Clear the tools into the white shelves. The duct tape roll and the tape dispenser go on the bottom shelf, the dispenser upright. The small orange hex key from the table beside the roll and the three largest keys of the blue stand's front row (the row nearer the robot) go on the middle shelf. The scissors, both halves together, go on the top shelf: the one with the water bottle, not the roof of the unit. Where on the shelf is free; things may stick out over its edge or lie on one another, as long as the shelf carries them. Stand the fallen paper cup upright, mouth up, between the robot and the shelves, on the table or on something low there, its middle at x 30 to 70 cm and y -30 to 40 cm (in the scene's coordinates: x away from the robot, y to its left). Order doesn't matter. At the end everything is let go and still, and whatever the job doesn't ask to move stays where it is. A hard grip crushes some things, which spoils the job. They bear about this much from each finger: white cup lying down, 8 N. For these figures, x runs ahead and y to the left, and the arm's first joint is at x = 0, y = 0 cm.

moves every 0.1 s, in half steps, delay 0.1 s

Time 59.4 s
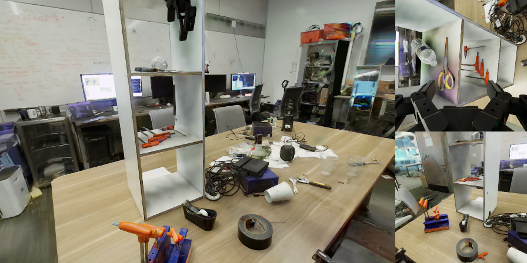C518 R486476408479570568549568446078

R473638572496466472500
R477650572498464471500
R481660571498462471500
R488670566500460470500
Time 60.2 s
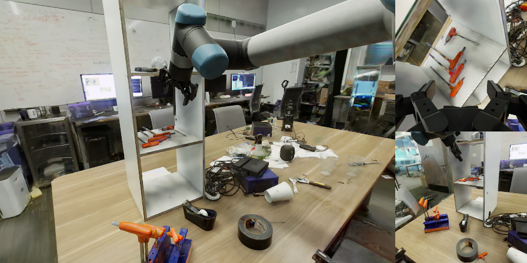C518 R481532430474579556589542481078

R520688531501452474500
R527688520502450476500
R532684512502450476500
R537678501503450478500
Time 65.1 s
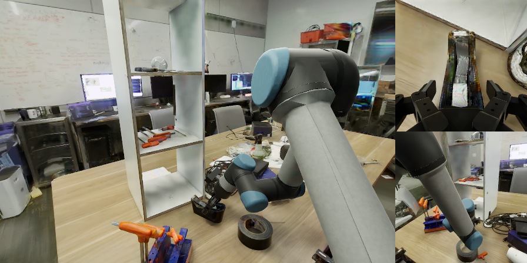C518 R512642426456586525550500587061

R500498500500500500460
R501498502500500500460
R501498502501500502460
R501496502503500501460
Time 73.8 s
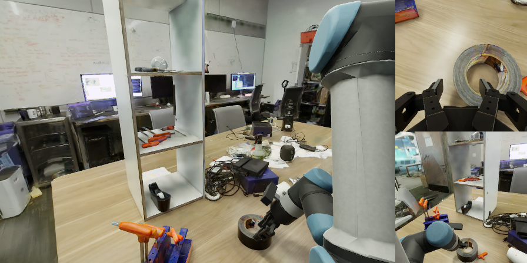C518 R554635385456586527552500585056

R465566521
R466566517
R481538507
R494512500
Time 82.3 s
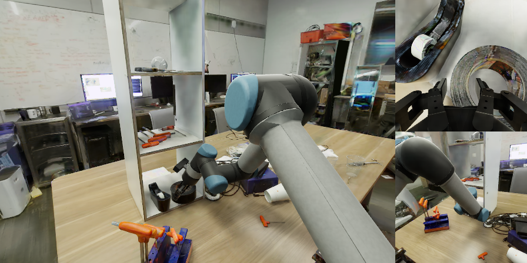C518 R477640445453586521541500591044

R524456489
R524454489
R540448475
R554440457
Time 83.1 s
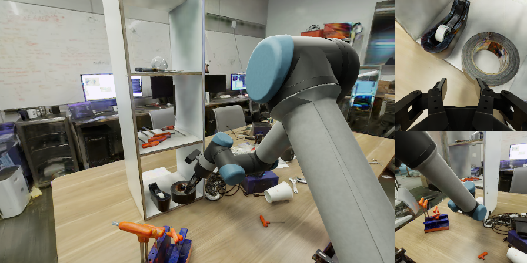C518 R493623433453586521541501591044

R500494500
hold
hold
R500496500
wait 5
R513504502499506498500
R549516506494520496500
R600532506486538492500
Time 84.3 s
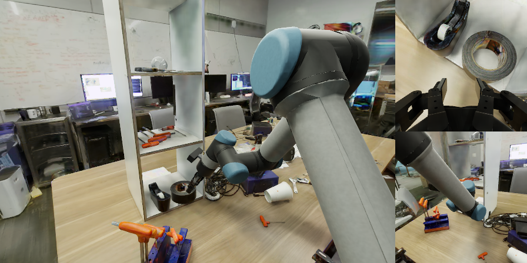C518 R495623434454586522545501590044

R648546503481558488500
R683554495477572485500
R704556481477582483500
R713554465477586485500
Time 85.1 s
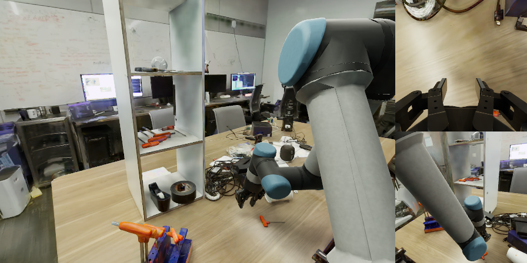C518 R560640423493597523599503517044

R574512464493534494500
R532506484499516496500
R509500497
hold
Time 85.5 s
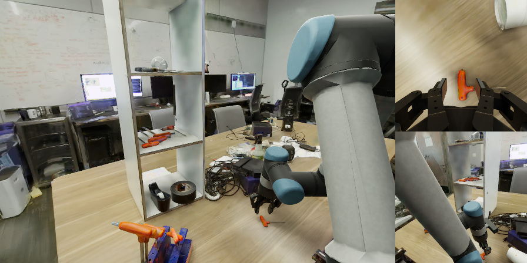C518 R570641418500598521600500501044

hold
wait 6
R499518503
R499548509
R498562511
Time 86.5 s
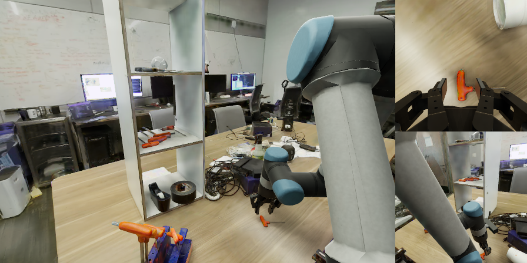C518 R570644419500598521600500501044

R498542507
R499514503
hold
hold
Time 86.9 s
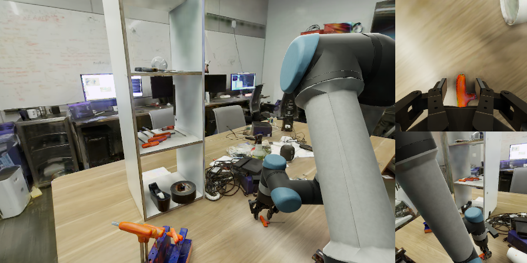C518 R570650419500598521600500501044

hold
R499500503500500500460
R498500501500500500460
R498500501500500500460
R500500500500500500472
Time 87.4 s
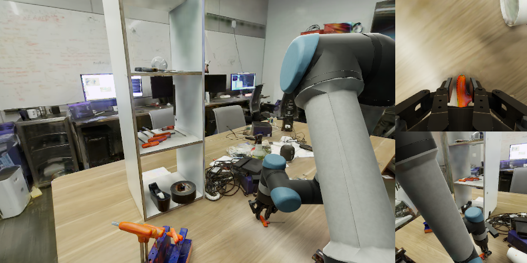C518 R570649420500598521600500501016

R500500500500500500484
R500500500500500500484
R500500500500500500484
hold
R490472497
R479446495
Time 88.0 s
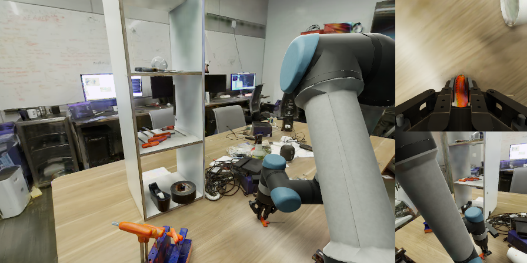C518 R569649420500598521600500501016

R452414492
R433404491
R419394489
R420394491
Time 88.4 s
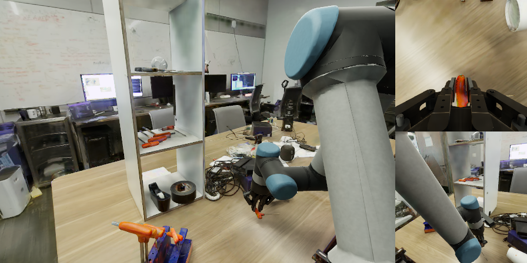C518 R559633418500598520600500501016

R420394491
R418394492
R418392492
R420392491
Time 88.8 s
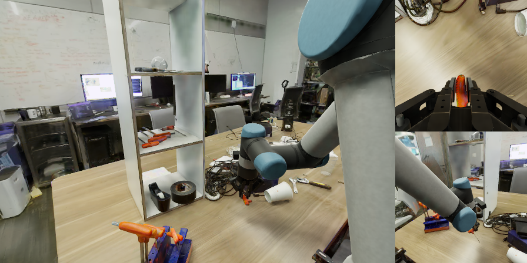C518 R544615416500598520600500501016

R420392491
R420392491
R417392490
R419392489
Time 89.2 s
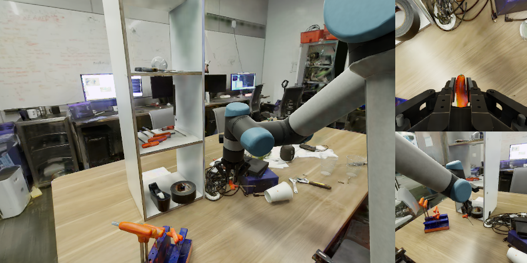C518 R530597414500598520600500501016

R419392489
R419392489
R419392489
R419392489
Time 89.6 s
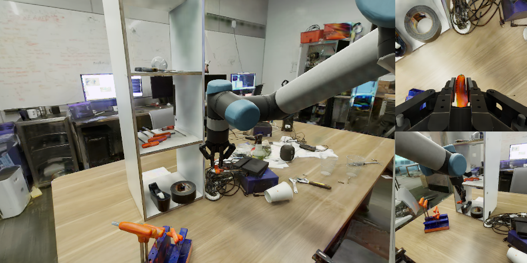C518 R515579411500598520600499501016

R419392489
R419390487
R450428491
R480468497
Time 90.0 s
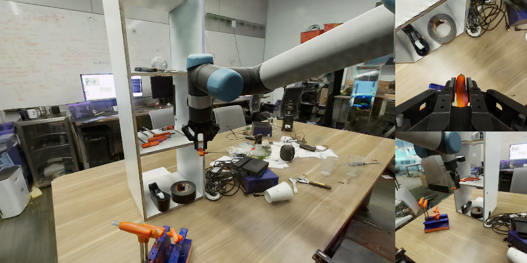C518 R502561409500598521600500501016

hold
hold
hold
R492498514501496502490
R470496545506484504490
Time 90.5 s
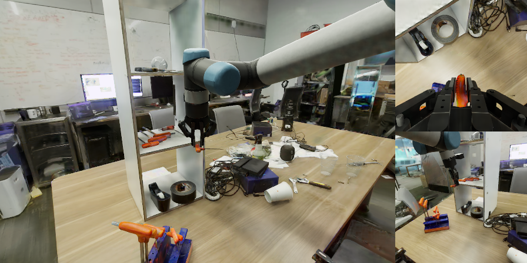C518 R501561410500598521600500502016

R439498590512468509490
R413500630521454510490
R403504653525446510490
R401506655529444509490
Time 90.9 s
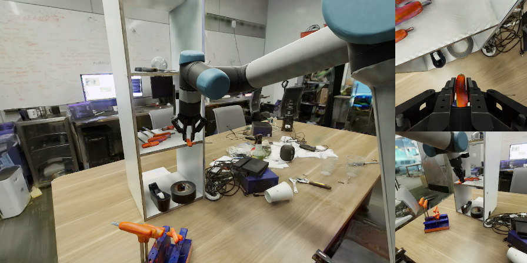C518 R488561430488595530596503526016

R412510643528448507490
R429510615525458506490
R455508576516472503490
R481504535507486502490
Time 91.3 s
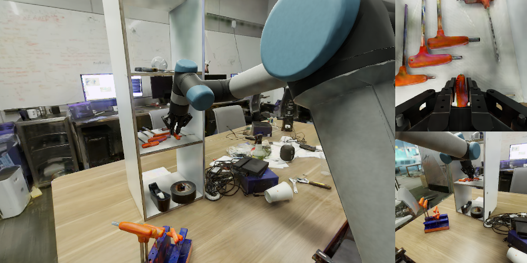C518 R474563451475589539585501552016

R495502510
hold
hold
hold
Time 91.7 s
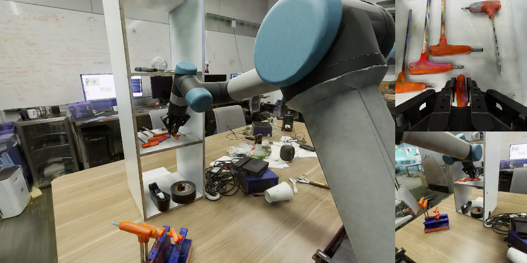C518 R474563452474588539584500554016

R501512502
R501530502
R500540500
R502528499
R502512499
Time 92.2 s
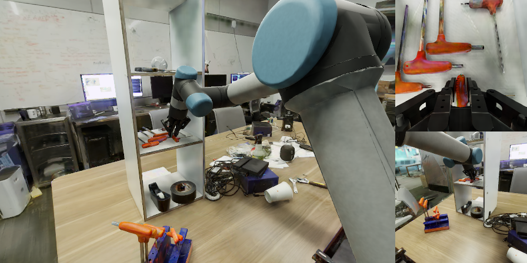C518 R474567453474588539584500554016

R502504499
R499504498
R499504498
hold
R499502498500500500516
R499502498500500500516
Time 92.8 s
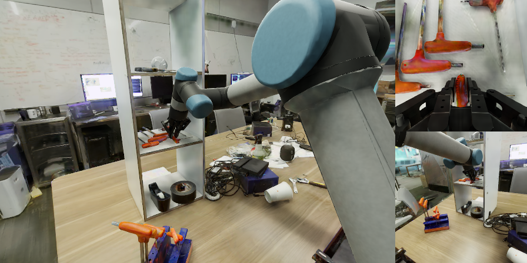C518 R474568453474588539584500554016

R500500500500500500516
R500498500500500500508
hold
hold
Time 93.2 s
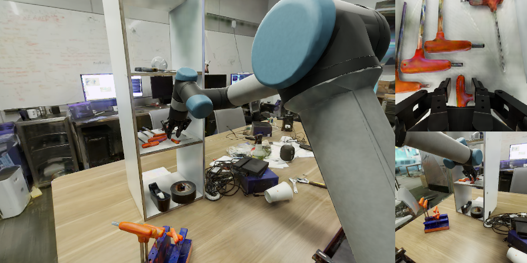C518 R474568453474588539584500554032

R505480492
R510462481
R533444462
R552438451
R566434442502500499518
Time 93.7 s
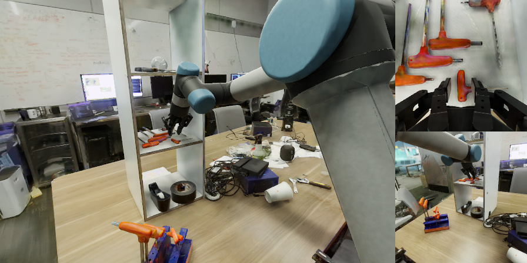C518 R479561447475589539584500554032

R567432444502500499518
R566434442500500500517
R567434444500502500505
R566434442
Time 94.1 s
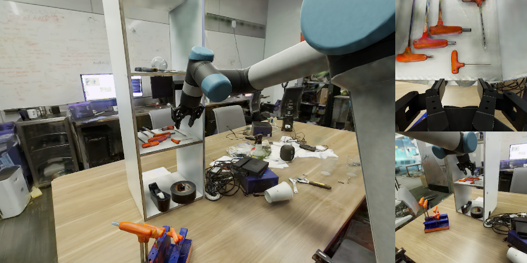C518 R490550437475589539584500554050

R567434444
R546456462
R522478484
R504494499
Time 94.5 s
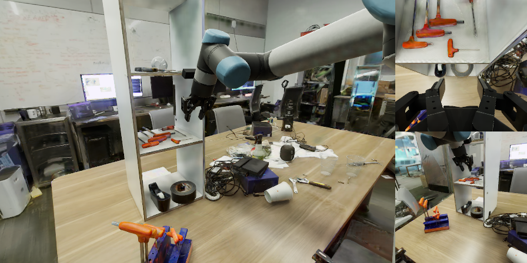C518 R498543430475589539584500553050

R502494499
R502496499
R502496499
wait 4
R514512514497500499500
R555552550487502494500
R617606598472504489500
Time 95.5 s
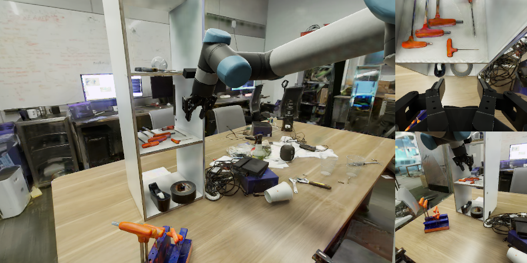C518 R501544432476589538585500553050

R682660631458508485500
R634618594469506490500
R668638587464506494500
R716666583453508500500
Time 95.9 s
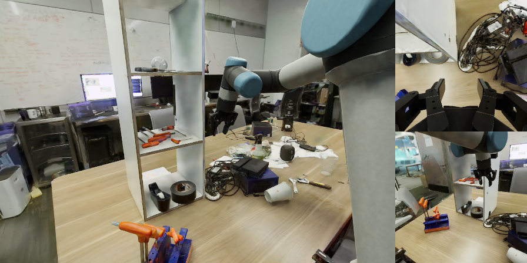C518 R527566450483597519587505550050

R693648572460508500500
R703648547458510507500
R722658525456510514500
R699638521462510514500
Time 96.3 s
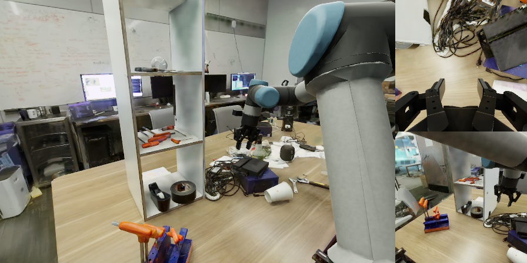C518 R569596461481598491589521540050

R676622497468510518500
R666614482472510521500
R692630472467512525500
R619582476479508518500
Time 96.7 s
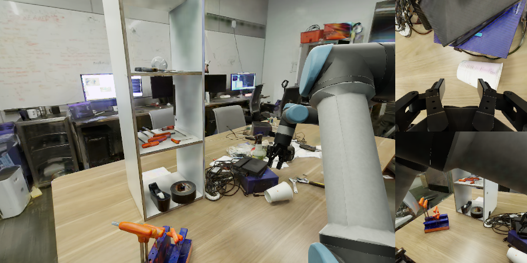C518 R602617459467591474587539529050

R553540487490504508500
R512516498
R500508500
R498506501
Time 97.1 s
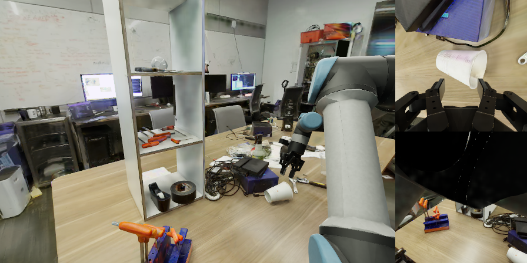C518 R609622458464589471586543526050

R497508499
R497508499
R497506499
hold
hold
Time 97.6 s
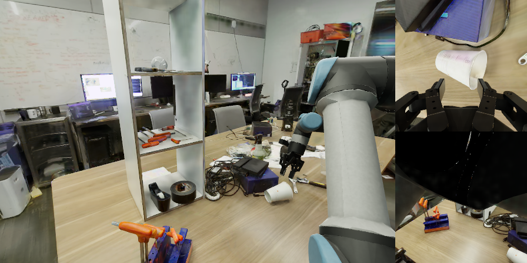C518 R608623458464589471586544525050

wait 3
R497508497
R493518494
R491524493
R488526491
R488526491
R488526491500498500500
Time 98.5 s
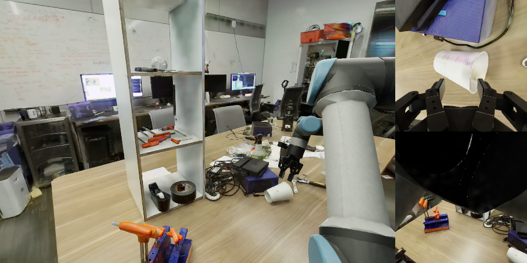C518 R607627456464589471586543525050

R488526491
R488526491
R488526490
R488524490
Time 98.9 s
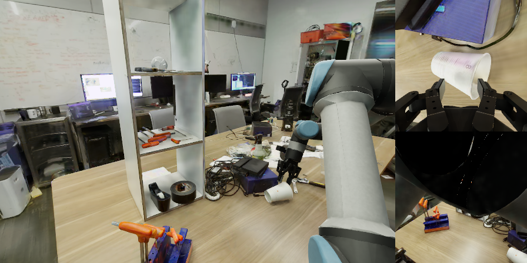C518 R605631455464589471586543526050

R488522491
R491518493
R494512496
R496510495
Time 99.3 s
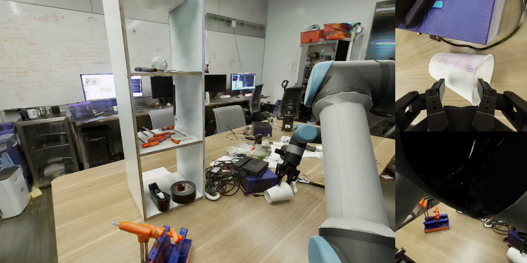C518 R603634454464589471586543526050

R487496494501498502487
R478484493501500502487
R471472491503500501488
R471470491
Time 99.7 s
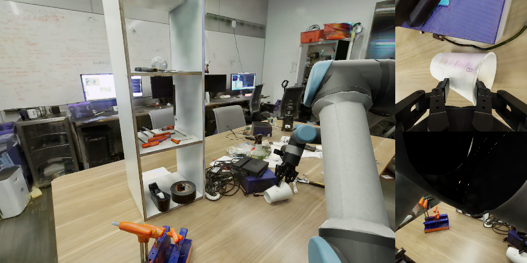C518 R600633453464589471586544526037

R471472491504502501500
R472474493507502502500
R479478495507502502500
R477478496506502500491
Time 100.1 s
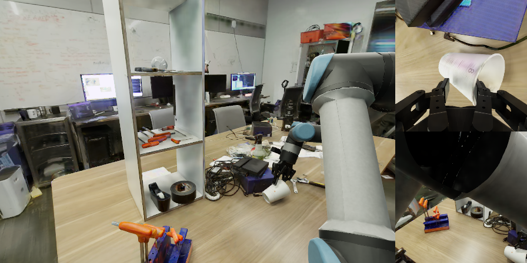C518 R596630451463589474586544527037

R475480494506504500491
R477480496506502500492
R477482496508502499500
R475482494508502497500
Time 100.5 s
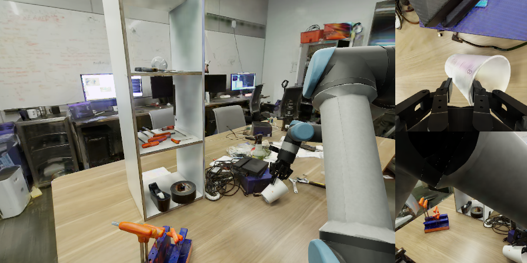C518 R592628450463590477586543527028

R476484494508502497500
R476486494508502497493
R475488494509502497493
R475488494508502497493
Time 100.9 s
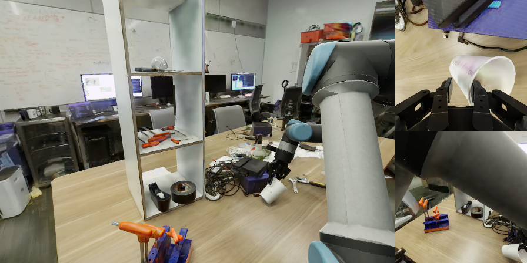C518 R587627449464591481588540527021

R475488496509502495500
R475490494508502493500
R476492494508502493500
R476494494509502488500
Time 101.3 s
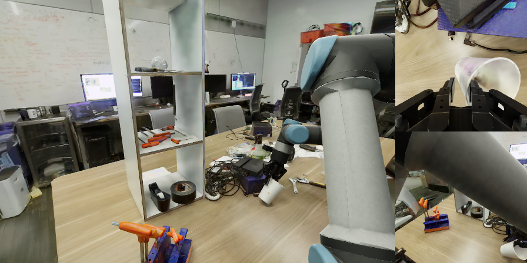C518 R583627448467593485589536528021

R476496494511502483500
R476496494511502483500
R479496495510500481494
R476498494510500479494
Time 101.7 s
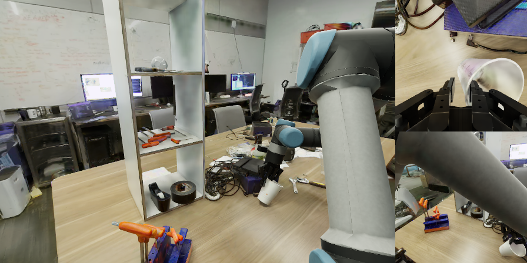C518 R579628447476597491592526528020

R479498495510500479495
R479500495510500479500
R479500495511500477500
R478500493510500479500
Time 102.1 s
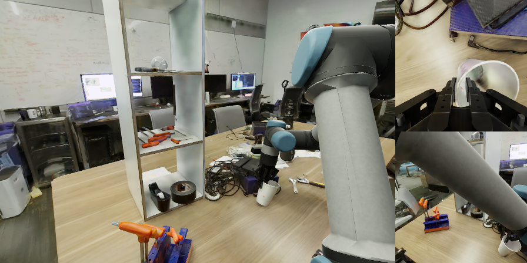C518 R575629445490599496595511530015

R481500494508500480500
R479504495508500480500
R481504494508500480500
R480508492508500480500
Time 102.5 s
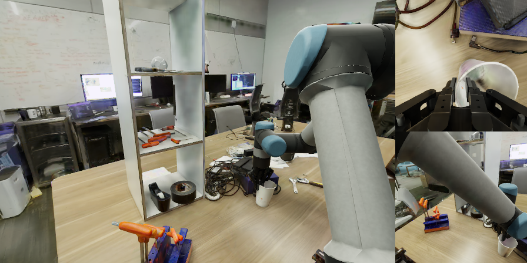C518 R571630444503600501595497530015

R480510492507500478500
R480510492506500481500
R490506495503500490493
R497502497501500497493
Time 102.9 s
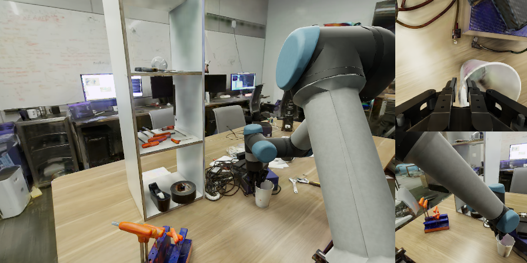C518 R568632444513599504595486530015

R501502497500500500494
hold
hold
hold
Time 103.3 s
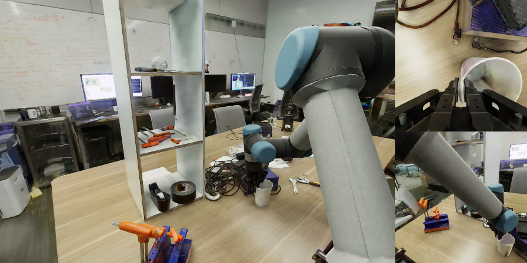C518 R568632443514599504594486529008

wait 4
R501498502505500485500
R503498501510500469500
R503498501512500457500
R503498501512500457500
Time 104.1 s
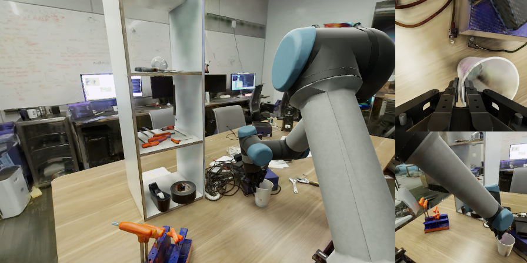C518 R568632443528596509591470529008

R497488497507500478500
R491478493502500499500
R484476485497500514500
R480482482497500514500
